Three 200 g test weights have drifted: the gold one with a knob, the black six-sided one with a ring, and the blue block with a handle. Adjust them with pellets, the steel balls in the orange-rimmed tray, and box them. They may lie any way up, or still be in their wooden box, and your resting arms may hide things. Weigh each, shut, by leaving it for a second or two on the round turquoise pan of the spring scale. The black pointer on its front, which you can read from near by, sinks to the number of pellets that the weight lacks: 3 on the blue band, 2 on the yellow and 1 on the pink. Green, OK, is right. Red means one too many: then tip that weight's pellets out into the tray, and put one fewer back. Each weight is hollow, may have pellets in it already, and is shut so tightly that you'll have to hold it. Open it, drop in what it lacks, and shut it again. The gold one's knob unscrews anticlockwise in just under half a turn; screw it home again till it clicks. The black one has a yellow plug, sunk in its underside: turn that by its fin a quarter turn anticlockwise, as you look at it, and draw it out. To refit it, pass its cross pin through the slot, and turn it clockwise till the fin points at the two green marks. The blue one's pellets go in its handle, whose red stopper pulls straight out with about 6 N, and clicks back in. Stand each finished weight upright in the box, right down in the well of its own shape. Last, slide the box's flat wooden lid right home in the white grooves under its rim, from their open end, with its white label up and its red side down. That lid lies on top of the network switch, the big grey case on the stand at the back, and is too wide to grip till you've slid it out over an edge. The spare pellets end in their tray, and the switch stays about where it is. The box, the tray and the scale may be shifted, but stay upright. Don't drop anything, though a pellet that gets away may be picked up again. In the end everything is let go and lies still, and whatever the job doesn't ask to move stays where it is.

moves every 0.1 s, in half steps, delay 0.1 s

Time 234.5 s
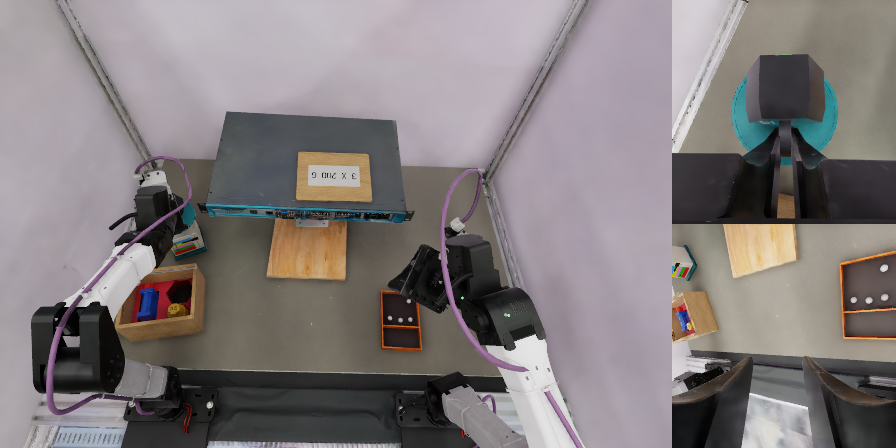C556 R538673329465572560583554484046 L398700387470553579594501535009

L497498501502500501522
L498496503
L498496503
L498496503
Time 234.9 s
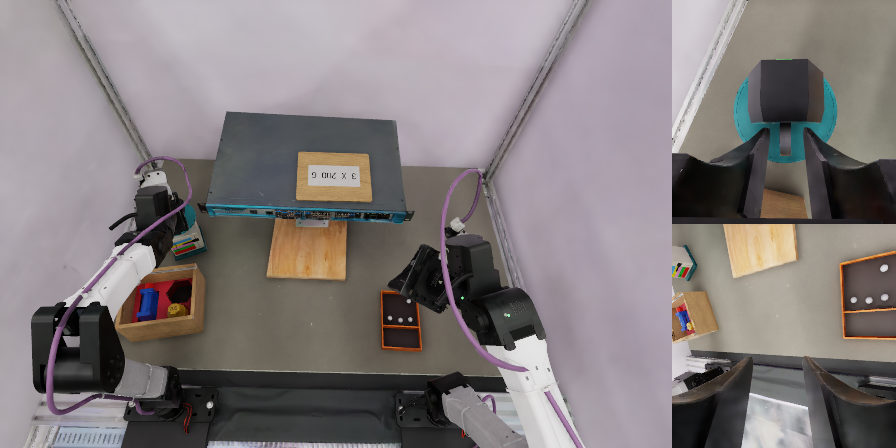C556 R538673329465572560583554484046 L398700387470554579594502535032

L498496503
L498496503
L498494503
L498494503
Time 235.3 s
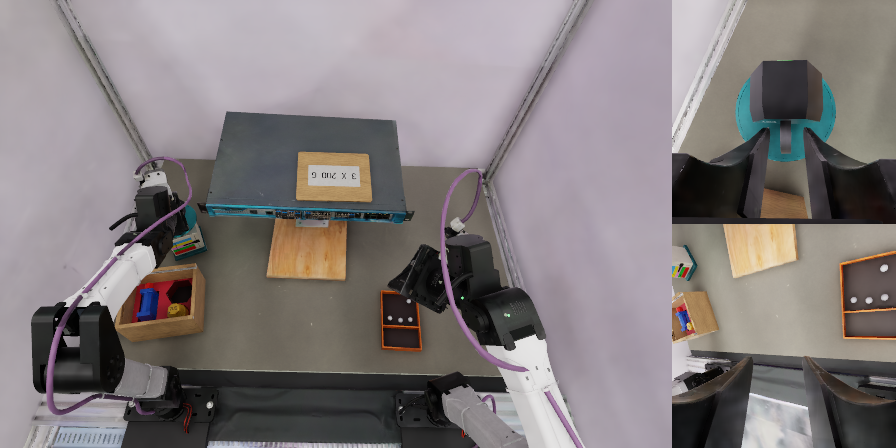C556 R538673329465572560583554484046 L398700387470554579594502535032

L498494503
L499496502
hold
hold
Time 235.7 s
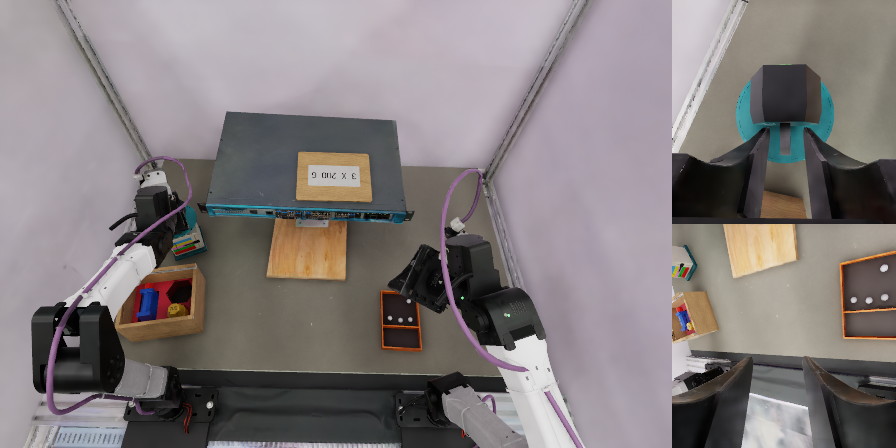C556 R538673329465572560583554484046 L398700388470553579594501535032

hold
hold
hold
hold
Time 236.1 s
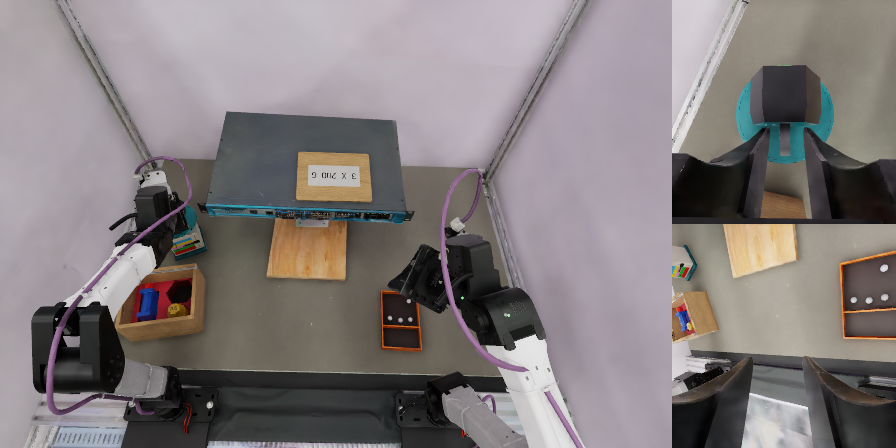C556 R538673329465572560583554484046 L398700388470553579594501535032

hold
hold
hold
hold
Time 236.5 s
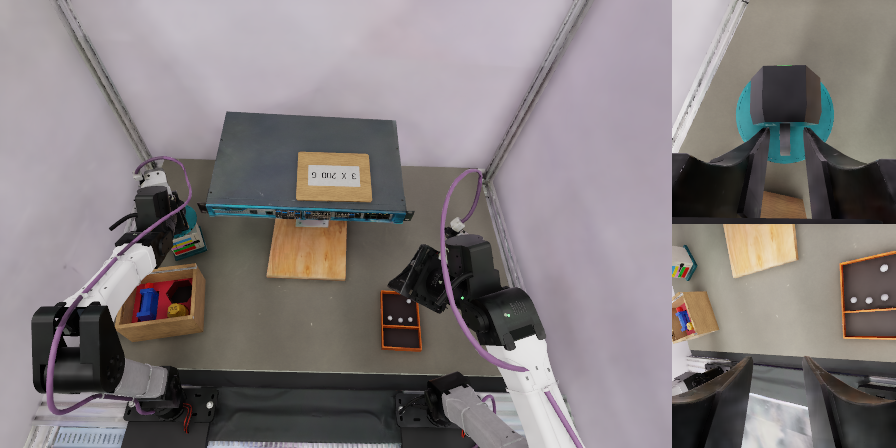C556 R538673329465572560583554484046 L398700388470553579594501535032

hold
hold
hold
hold
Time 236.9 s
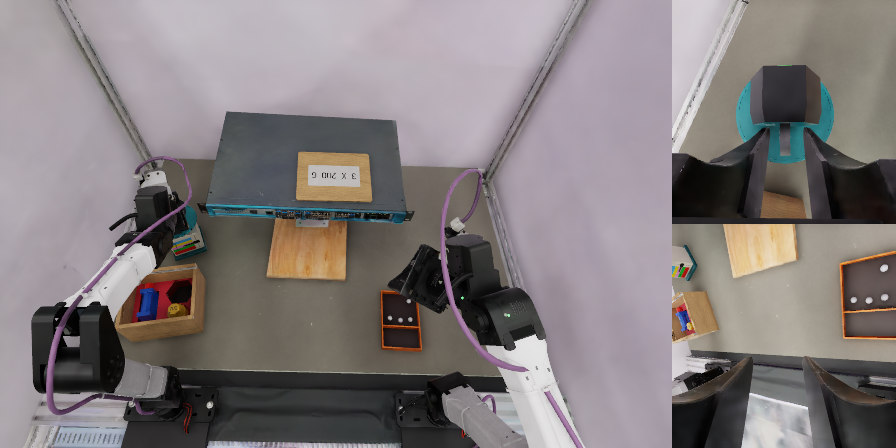C556 R538673329465572560583554484046 L398700388470553579594501535032

hold
hold
hold
L498508499489500496500
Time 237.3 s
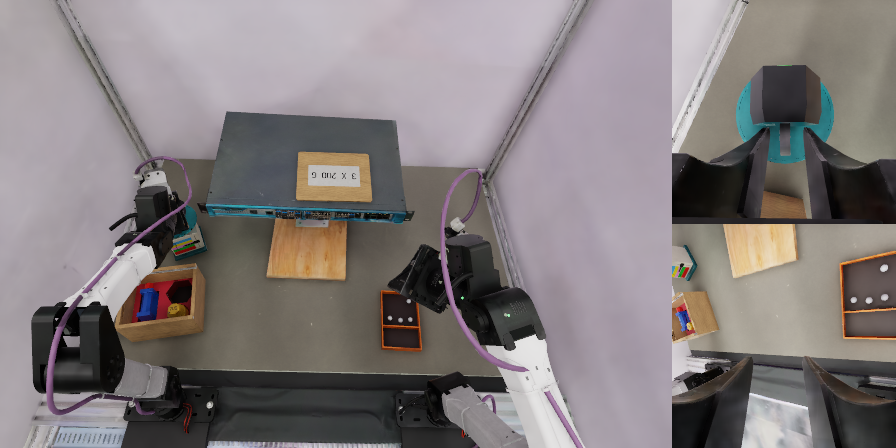C556 R538673329465572560583554484046 L398700388470553579594501535032

L499514497480500491500
L501518498472500489500
L502518501468500487500
L502520501468500484500
L505526496464500482500
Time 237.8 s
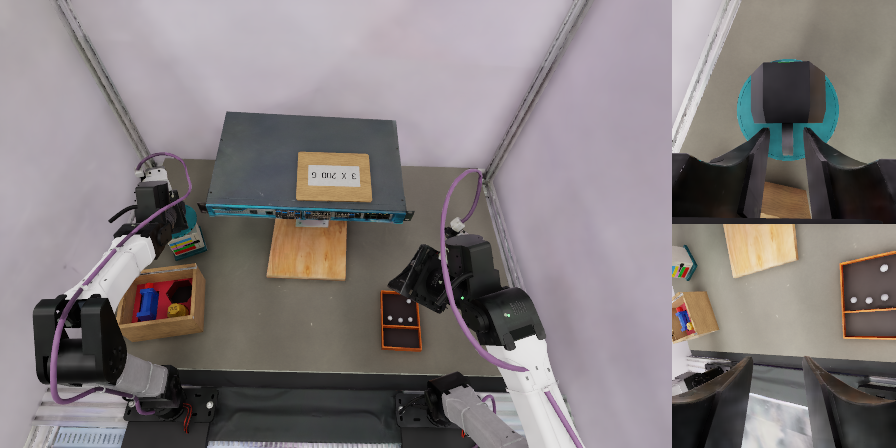C556 R538673329465572560583554484046 L398701387470561573594504535032

L506522494472498484500
L508516493480498487500
L508510493490498490500
L508502498494498490500
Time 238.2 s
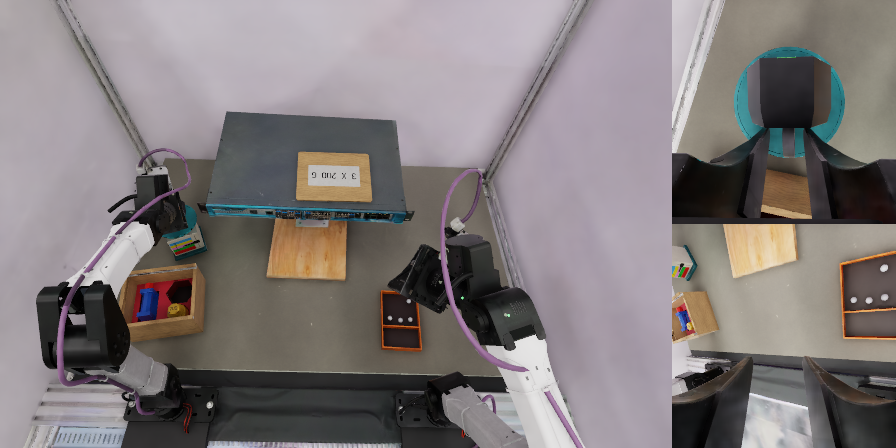C556 R538673329465572560583554484046 L397704386472570565594505534032

L507498504498498492500
L506496506498498492500
L503496506499498493500
L502498505
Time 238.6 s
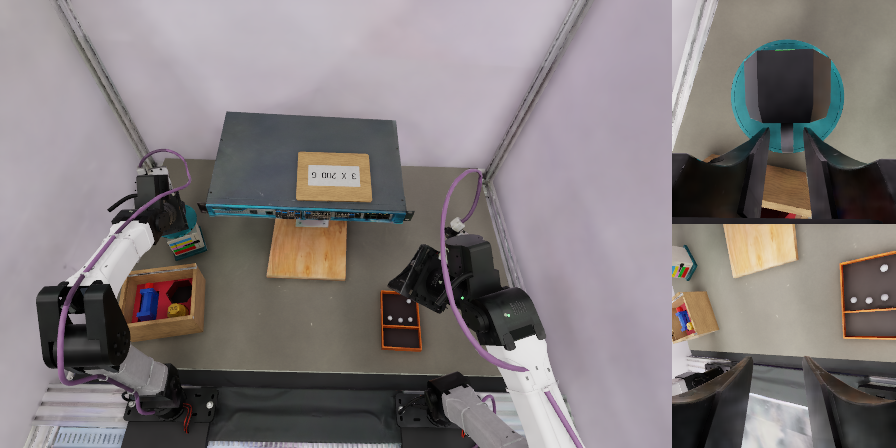C556 R538673329465572560583554484046 L398704386474572564594503535032

hold
hold
hold
hold
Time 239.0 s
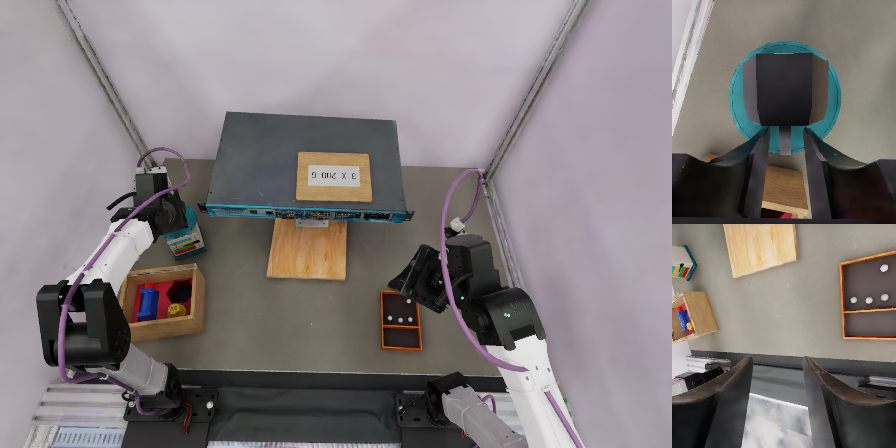C556 R538673329465572560583554484046 L398705386475573564594501535032

hold
hold
L499498502500500500468
L499498502500500500468
L499498502500500500478
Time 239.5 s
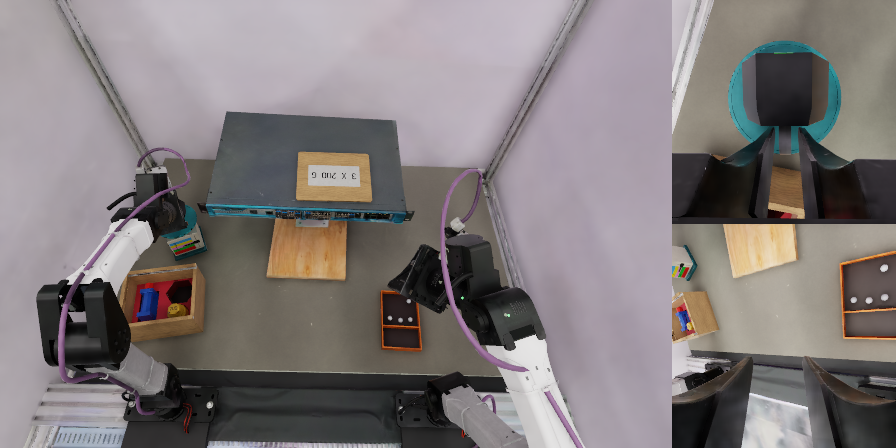C556 R538673329465572560583554484046 L398705386475573564594501535015

L499498502502500501492
L499498502502500501492
L499498502502500501492
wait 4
R484492500488504509472 L499480502
R468486500475508516472 L499462502
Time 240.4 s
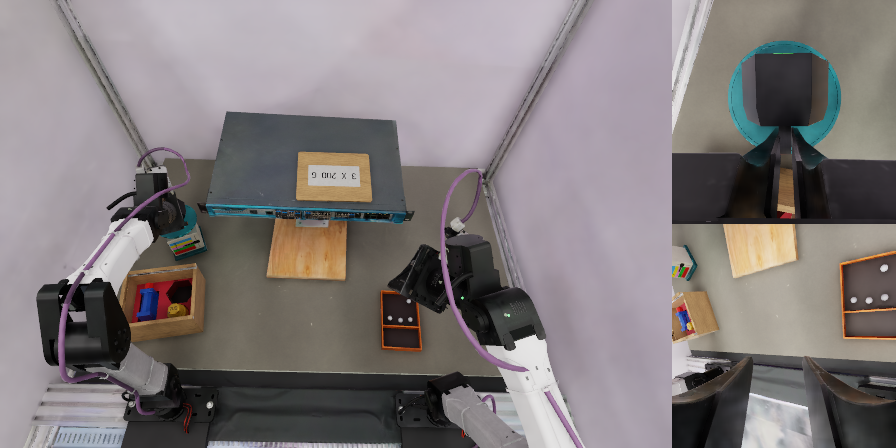C556 R538673329465572560583554484043 L398705386475573564594501535009

R444472501455516528479 L498434499503502499492
R427468496438522537500 L498414495504504497492
R416466490426528543500 L492418473514512492492
R413466479417532546500 L489428453522520485492
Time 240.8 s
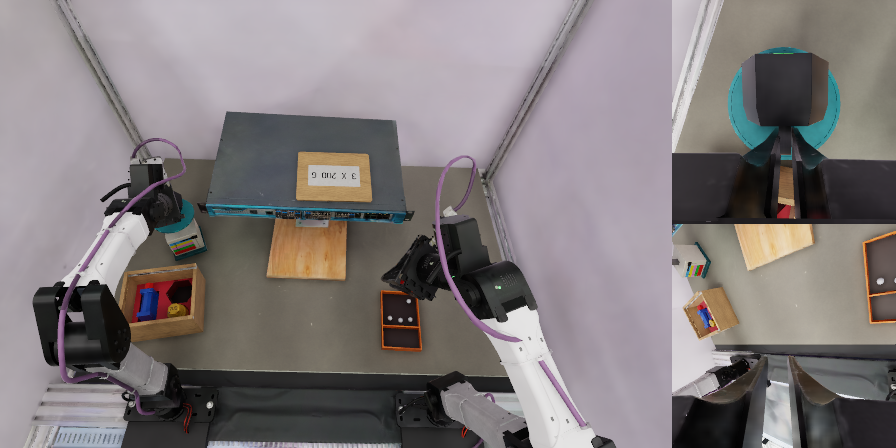C556 R530669332460577550575559470019 L398697388476572565594500535009

R406472475414532544500 L495430415537534482492
R402472471412532543500 L506426394551546482492
R410486473421528536500 L542442384560558490492
R421496477427524528500 L570454386567566498492
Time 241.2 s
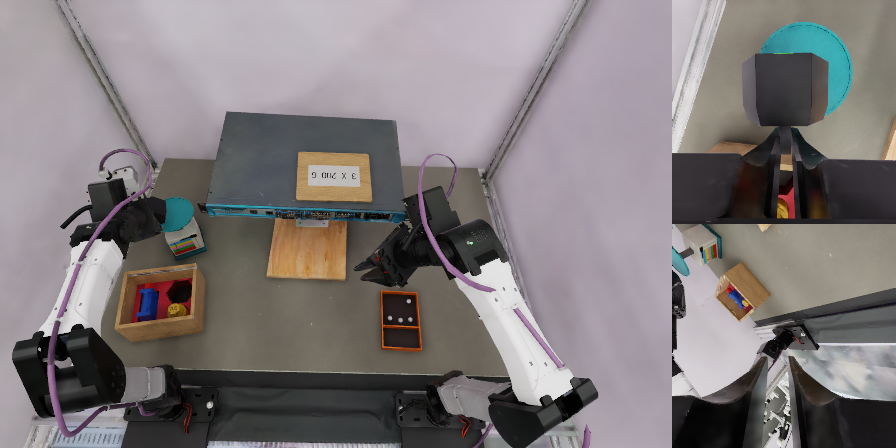C556 R515665332449581527557556440019 L393691373488566574595486528009

R445500479444520519500 L604484400567572507492
R460496482457514515500 L623506410563574510492
R477494483471510511500 L639508431564576513492
R488492484480506507500 L650502444564578513492
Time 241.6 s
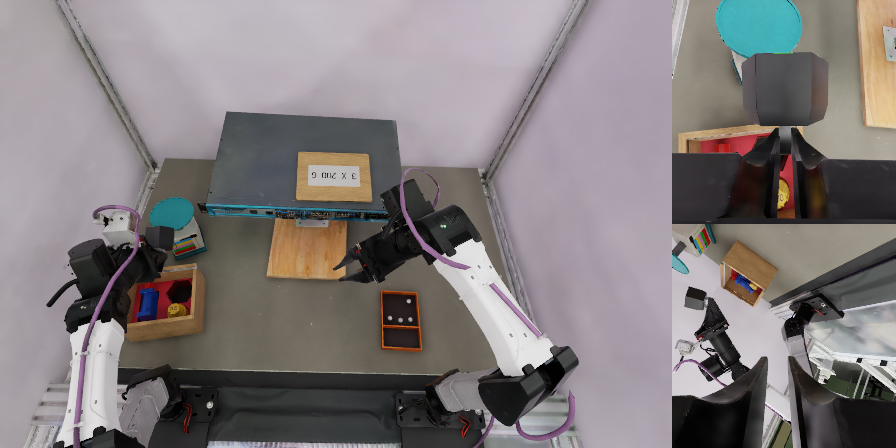C556 R506666332443581512547544423019 L405692354510544589598481499009

R494494485486502504500 L663480458567578512492
R496494486489500503500 L675466464567578512492
R498496487490498501500 L675456469566572509492
R499498486492498502500 L666454473565562506492
